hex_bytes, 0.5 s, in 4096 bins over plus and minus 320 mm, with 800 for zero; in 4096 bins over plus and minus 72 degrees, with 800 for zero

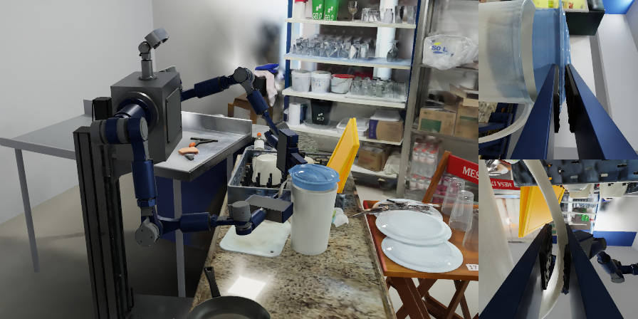R 158 745 1673, 47 0 88, -88 2 47, 9. L 225 629 1681, 34 3 -94, 4 -100 -1, 5. Camera 918, 0 34 94, 100 0 0

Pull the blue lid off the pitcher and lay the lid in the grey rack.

800800800800800800FFF8038267FF800800800FFF
